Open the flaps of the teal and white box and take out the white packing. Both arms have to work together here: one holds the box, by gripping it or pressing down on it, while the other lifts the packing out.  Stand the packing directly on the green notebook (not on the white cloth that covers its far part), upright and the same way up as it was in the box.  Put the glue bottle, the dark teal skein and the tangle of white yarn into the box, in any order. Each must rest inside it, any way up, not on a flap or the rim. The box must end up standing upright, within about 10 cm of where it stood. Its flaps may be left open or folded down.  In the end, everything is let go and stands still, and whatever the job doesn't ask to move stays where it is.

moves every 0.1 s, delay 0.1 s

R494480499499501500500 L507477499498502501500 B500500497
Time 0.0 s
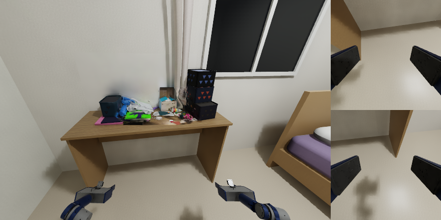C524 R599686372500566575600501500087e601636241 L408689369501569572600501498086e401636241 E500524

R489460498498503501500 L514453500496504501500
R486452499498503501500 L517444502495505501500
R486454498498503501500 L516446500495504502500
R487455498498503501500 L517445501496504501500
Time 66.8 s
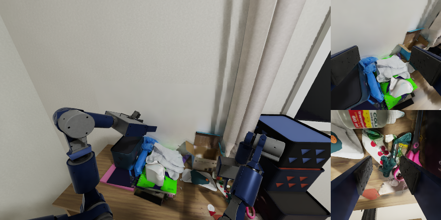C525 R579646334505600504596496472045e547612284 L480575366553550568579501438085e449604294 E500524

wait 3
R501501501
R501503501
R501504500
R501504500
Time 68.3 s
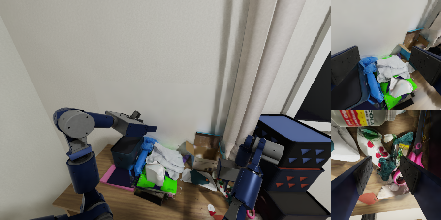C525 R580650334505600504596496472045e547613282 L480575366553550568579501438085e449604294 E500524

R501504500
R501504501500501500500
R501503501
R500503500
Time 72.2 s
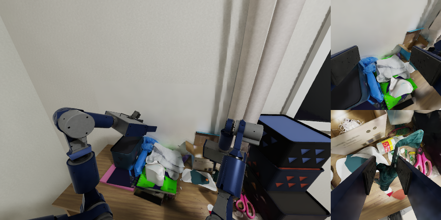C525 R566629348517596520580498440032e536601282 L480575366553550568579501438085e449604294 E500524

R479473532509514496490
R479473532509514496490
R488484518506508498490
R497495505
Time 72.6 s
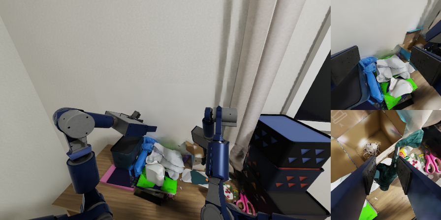C525 R558619361527592528567503425032e533592285 L480575366553550568579501438085e449604293 E500524

hold
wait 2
R501502505
R501504510
R502504512
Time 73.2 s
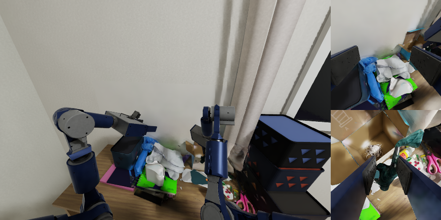C525 R558619363527592528566504425032e533592286 L480575366553550568579501438085e449604294 E500524

R502504512501501500490
R502504512
R501504512
R501504512501501500490
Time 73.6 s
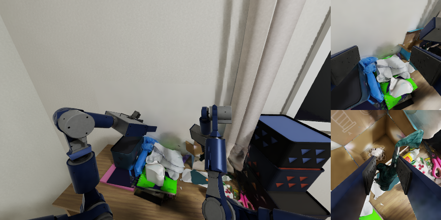C525 R559621368527592529565504424032e535591288 L480575366553550568579501438085e449604294 E500524

R501504512
R501505512500501500490
R502505512
R502504512501501500490
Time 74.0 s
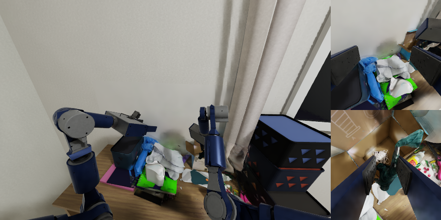C525 R559623373528592529564505424032e537590291 L480575366553550568579501438085e449604294 E500524

R502504512
R501505511501501500490
R501506511
R501507509
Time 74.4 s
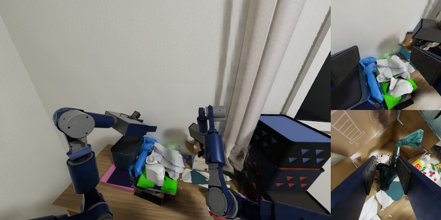C525 R560625378528591530563506423032e539589293 L480575366553550568579501438085e449604294 E500524

R502507508
R501508506
R501509504499500500490
R500511502
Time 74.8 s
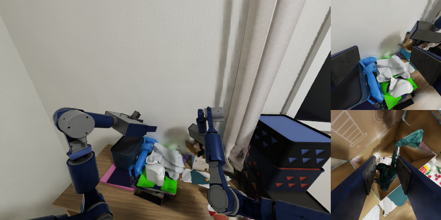C525 R560629380528591530563506423032e541590294 L480575366553550568579501438085e449604294 E500524

R500512502498499500490
R500513502
R500513501499499500490
R500513501498498501490
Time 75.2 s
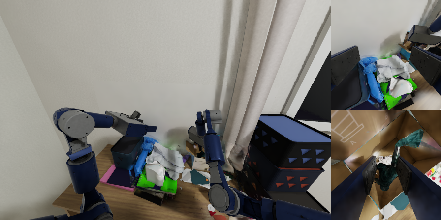C525 R560634381528592528564504423032e542591295 L480575366553550568579501438085e449604294 E500524

R500512501498498502490
R500512501498499502490
R499512501498499501490
R499511501498498502490
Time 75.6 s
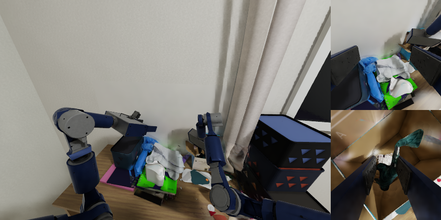C525 R560639382525593526565503424032e543592295 L480575366553550568579501438085e449604294 E500524

R499511501499498503490
R499511501499498504490
R499512500499498505490
R499511500499498505490
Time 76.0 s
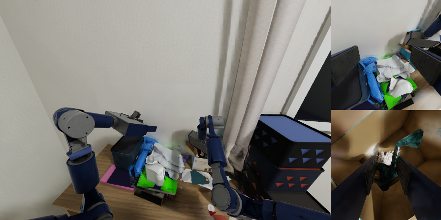C525 R559644382520595525568505427032e544593296 L480575366553550568579501438085e449604294 E500524

R499511500499498505490
R499510501499497505490
R499510501499497504490
R499505500499499502514
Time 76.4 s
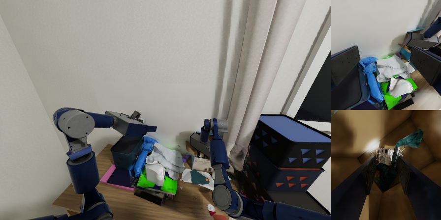C525 R559648382512596524570509429032e546595296 L480575366553550568579501438085e449604294 E500524

R500501500500500501509
hold
hold
hold
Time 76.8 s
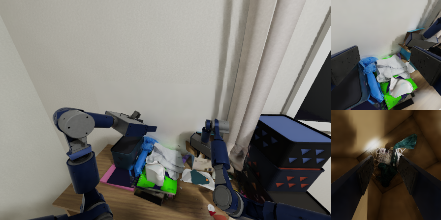C525 R559649382511596524570510429041e546595296 L480575366553550568579501438085e449604294 E500524

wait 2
R501484499501504493500
R504468498503507486500
R502457498505506489500
R501455497506505494500
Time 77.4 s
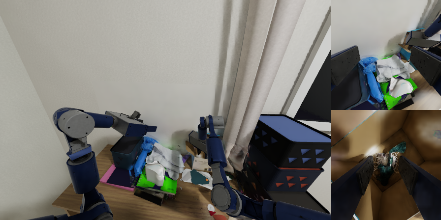C525 R560641382523594526566504425041e544592296 L480575366553550568579501438085e449604294 E500524

R501456489504508497500
R502460481502511499500
R504465472500515499500
R505470465499518499500
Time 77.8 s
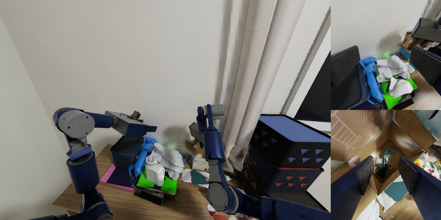C525 R561624376531591526555504417041e539587294 L480575366553550568579501438085e449604294 E500524

R506472462498518499500
R506473462498518499500
R506473463498518499505
R505472464498518499505
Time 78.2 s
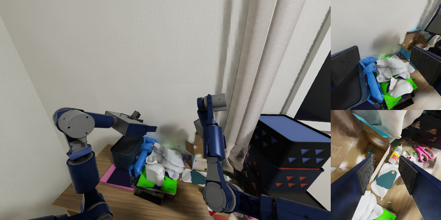C525 R564612359538591513531501405042e535582292 L480575366553550568579501438085e449604293 E500524

R503484479499511500500
R501495495
hold
hold
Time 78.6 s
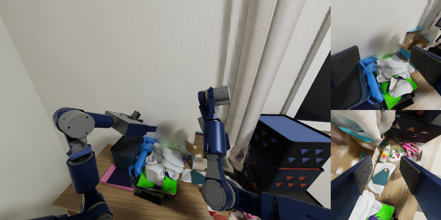C525 R565606352540591507518500402045e534580292 L480575366553550568579501438085e449604293 E500524

hold
R501505501501501500500e501505499
R506518504505506500500e505518498
R511533506510511501500e509535494
R513545505513514502500e513548488
R512551502515515502500e516556481
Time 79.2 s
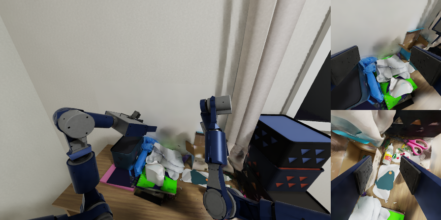C525 R568616354540591512506511401045e537590290 L480575366553550568579501438085e449604294 E500524

R509552497516513503500e518558473
R503548493516510504500e518555466
R498541489514508505500e516546464
R495531488510505505500e513534469
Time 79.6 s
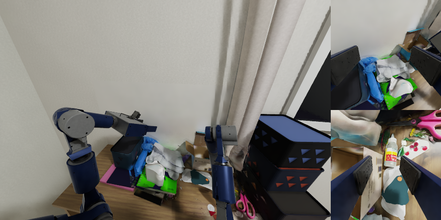C525 R570636353538588527486534407045e543611279 L480575366553550568579501438085e449604294 E500524

R495518491506502503500e508520480
R498506496e503508492
hold
hold
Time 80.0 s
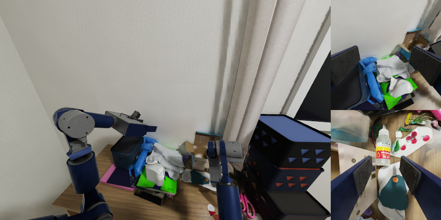C525 R569643350536588532482540410045e547620272 L480575366553550568579501438085e449604294 E500524

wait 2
R502504503501500502500
R503508505502500503500
R504510506502500504500
R504510506503499504500
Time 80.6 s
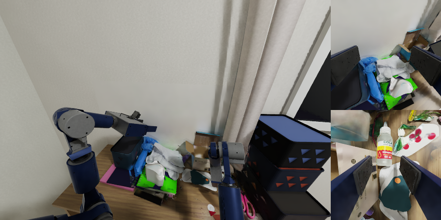C525 R570644352533588534481542411045e548621271 L480575366553550568579501438085e449604294 E500524

R505509506503499504500
R505509505502500504500
R504509504
R503510504
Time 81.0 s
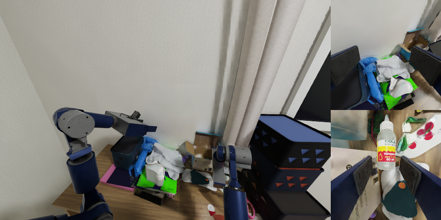C525 R571648354528588538479544413045e549623270 L480575366553550568579501438085e449604294 E500524

R503510504
R503509504
R503509504500500500494
R503509504500500500494
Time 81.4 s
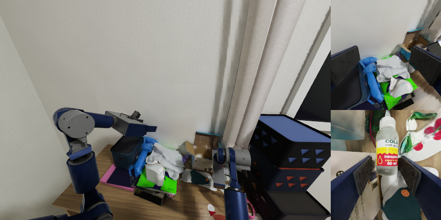C525 R573652356528588538479544413044e551624269 L480575366553550568579501438085e449604294 E500524

R502505502500500499482
R501502500500500500484
R500500500500500500489
R500500500500500500490
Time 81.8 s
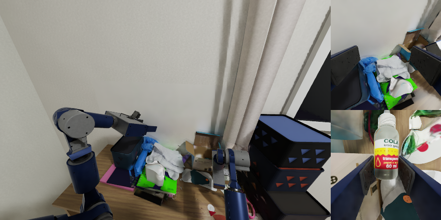C525 R573654357528588538479544413036e551625269 L480575366553550568579501438085e449604294 E500524

R500500500500500500490
R496486494
R491472488
R488469488498496498490
R489471489495492496490
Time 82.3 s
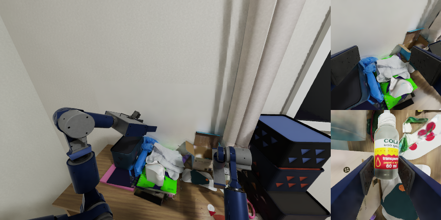C525 R571648354529588537480543412036e549623270 L480575366553550568579501438085e449604294 E500524

R489472490493488495490
R488474491492486494490
R489476494492486494490
R490478496492486494490
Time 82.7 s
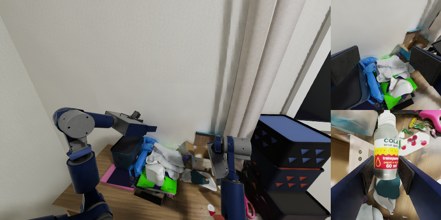C525 R566636349529590533500534406036e547618276 L480575366553550568579501438085e449604294 E500524

R490479501492486494490
R490479504492486494490
R490479509492485493490
R491480512492485493490
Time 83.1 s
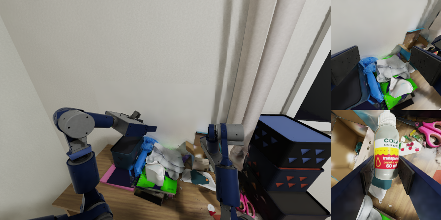C525 R562628349531591528524521405036e547610284 L480575366553550568579501438085e449604294 E500524

R491481516492486494490
R491482517492486494490
R492482517492485494490
R492482518492485493490
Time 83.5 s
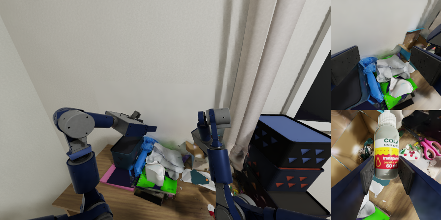C525 R558620356534591523546506411036e546601292 L480575366553550568579501438085e449604293 E500524

R495489511496492496490
R499496503
hold
hold
